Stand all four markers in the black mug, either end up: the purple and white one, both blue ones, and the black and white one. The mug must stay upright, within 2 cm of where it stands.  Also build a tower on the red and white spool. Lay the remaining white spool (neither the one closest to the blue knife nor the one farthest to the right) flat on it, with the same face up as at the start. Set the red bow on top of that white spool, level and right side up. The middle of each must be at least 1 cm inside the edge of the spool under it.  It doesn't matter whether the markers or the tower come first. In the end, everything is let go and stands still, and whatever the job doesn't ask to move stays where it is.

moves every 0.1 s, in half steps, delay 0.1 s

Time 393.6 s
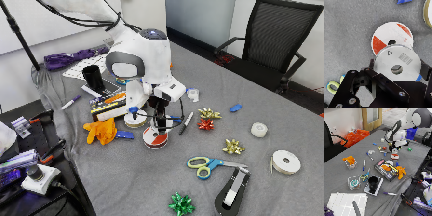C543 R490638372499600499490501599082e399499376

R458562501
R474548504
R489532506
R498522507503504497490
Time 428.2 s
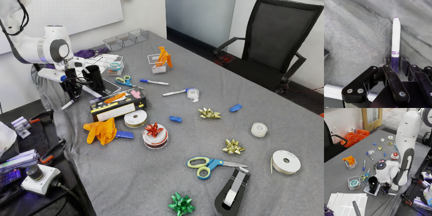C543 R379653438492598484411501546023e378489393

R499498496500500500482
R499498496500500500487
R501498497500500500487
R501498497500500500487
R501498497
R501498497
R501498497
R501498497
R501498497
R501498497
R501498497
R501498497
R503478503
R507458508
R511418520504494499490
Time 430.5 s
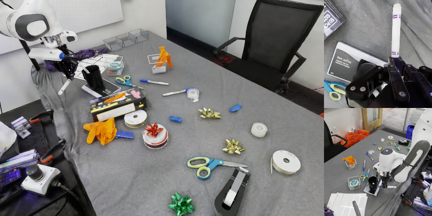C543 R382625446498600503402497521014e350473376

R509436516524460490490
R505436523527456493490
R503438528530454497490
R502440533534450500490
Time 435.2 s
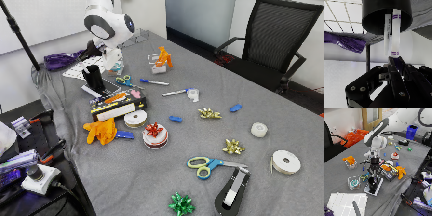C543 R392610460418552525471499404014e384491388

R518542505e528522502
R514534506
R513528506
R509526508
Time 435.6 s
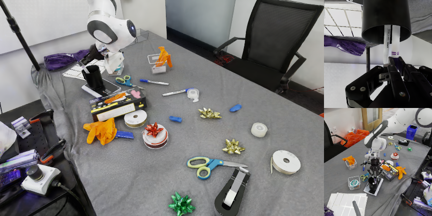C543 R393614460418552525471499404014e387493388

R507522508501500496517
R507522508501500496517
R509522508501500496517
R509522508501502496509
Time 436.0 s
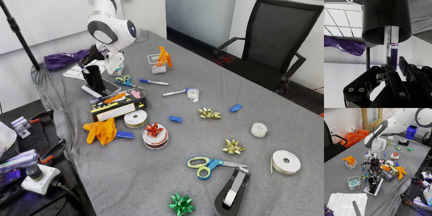C543 R393614460418552525471500404026e388493388

R506520506
R503514503
R501506502
R501500502
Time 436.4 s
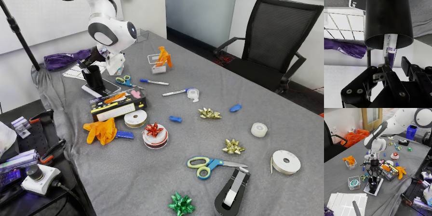C543 R394617460419553525471500404031e388494389

hold
hold
hold
hold
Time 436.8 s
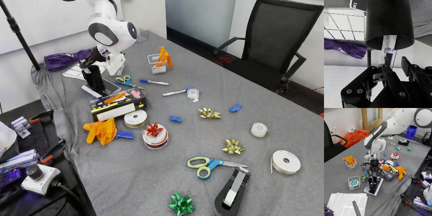C543 R395617461419553525470500404031e388494389

hold
R508476498
R515454495
R542422495497500490500
R563394492492500482500
R589426503482500457500
R605468512473500437500
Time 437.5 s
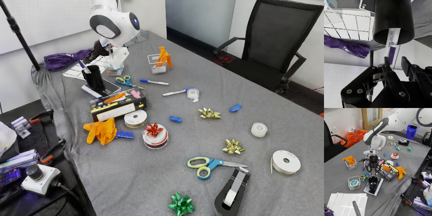C543 R402610462423559526470503405031e386492387

R610514523469502422500
R610542534466504414500
R609556538465504412500
R613560537467506412500
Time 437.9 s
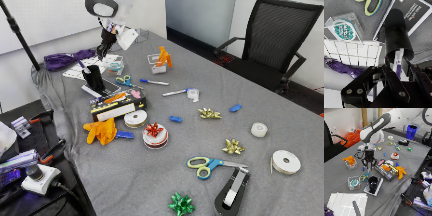C543 R421612466453587516472502404031e379488389

R616560534469506411500
R620564533470506413500
R620566533471508415500
R621568537472508414500
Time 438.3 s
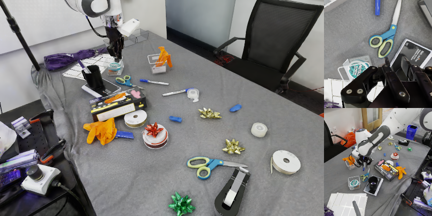C543 R439620471499600501472501404031e375490397

R612572535478508425500
R601574535482506437500
R579568523488506458500e497580581
R562560516493506473500e510566556
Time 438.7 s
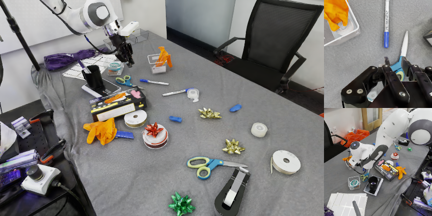C543 R453631475534594489471499404031e371498411

R545536509500506485500
R533514506501506489500
R525500505502504493500
R516494505502504493500
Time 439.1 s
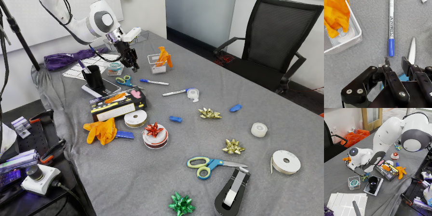C543 R458637476540591487471499404031e373505416

R514496504503504495500
R511498501503504495500
R509500501501504496500
R506500500
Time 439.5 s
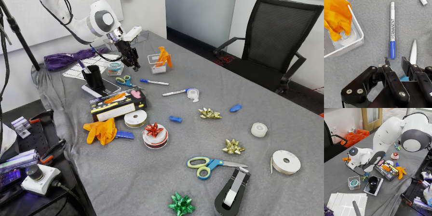C543 R459636476541590487470500405031e373505416

hold
hold
hold
hold
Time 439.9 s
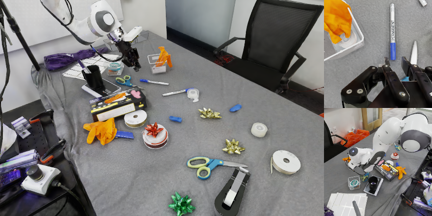C543 R460637476542590487469500405031e373506417

hold
hold
hold
hold
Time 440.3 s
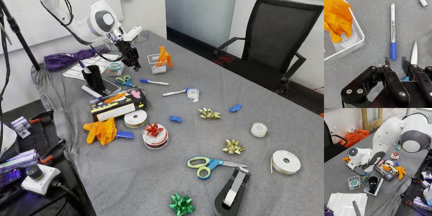C543 R460636477542590487469500405031e373506417

hold
R508514493
R519530488
R534550481
R548566478
R550574480503498501500
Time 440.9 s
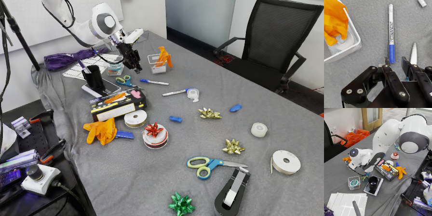C543 R462640474542589485469499405031e374508418

R547574483
R533558491
R521540500503494501500
R513524506503494501500
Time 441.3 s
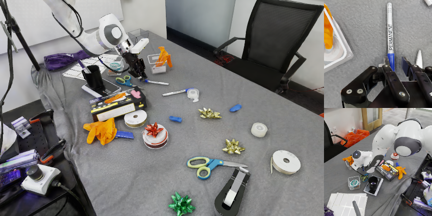C543 R467650470542590485468500405031e378515420

R509514508
R506508506
R506504504
R505502503
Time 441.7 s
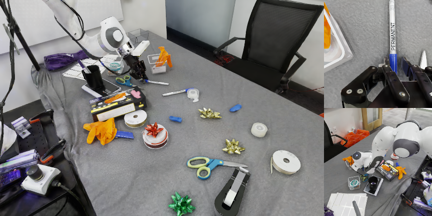C543 R468653471542589486469500405031e379517420

R505502503
R505502503
R504502501
R503502501501496502470
R500502500501498502470
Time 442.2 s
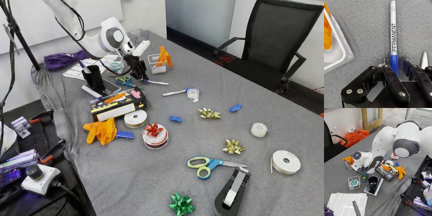C543 R469653471543590487469500405029e379518420

R499500503501498502472
R497500503501500502482
R496500501500500500486
R496500501500500500486
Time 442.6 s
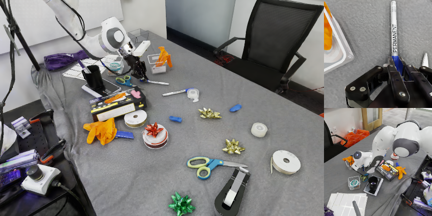C543 R469653471542590487470501405015e380518420

R496500499500500500486
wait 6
R497478499
R497458499
R483418499502500506490
R469380495502500512490
R424362487506502532490
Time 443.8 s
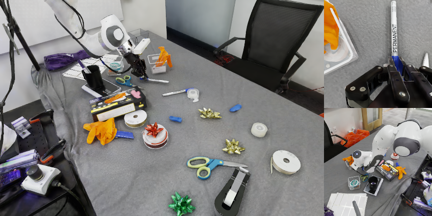C543 R469649473542590489471502404015e380515418

R383356477509502548490
R352360470513502561490
R336366467515500567490
R329372465516498568490
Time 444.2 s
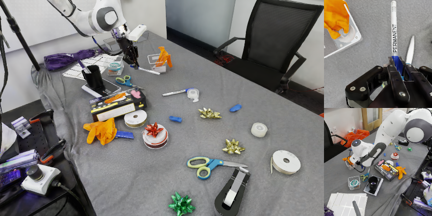C543 R456631475523597495470502405015e379500407

R327376465517498566490
R328380467517498566490
R329382471517498566490
R330380475518496568490
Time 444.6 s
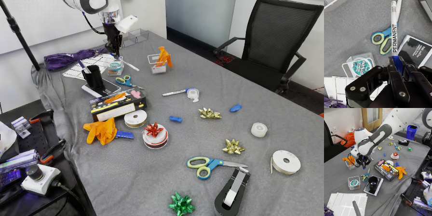C543 R432613473490599505470501405015e374487393

R333380478520496567490
R338380481521498565490
R343382483520498563490
R360400484520498557490
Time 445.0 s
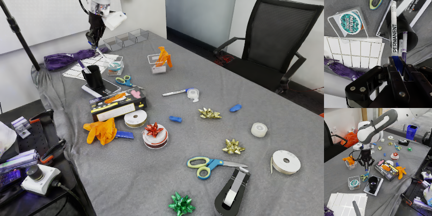C543 R409598471459590512470499405015e368480385

R374416486518498551490
R412456488514500537490
R443488491510500524490
R467496494507500517490
